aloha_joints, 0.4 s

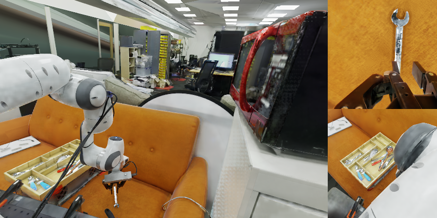R joints -12 79 3 -95 -7 169 -38, 509 -69 37, -7 3 -100, -54 84 6, 26. Camera -134 -465 838, 92 19 -35, 22 -97 6
[-0.208, 1.382, 0.047, -1.657, -0.124, 2.953, -0.665, 0.30]

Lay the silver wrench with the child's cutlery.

[-0.188, 1.460, 0.033, -1.568, -0.121, 2.959, -0.651, 0.30]
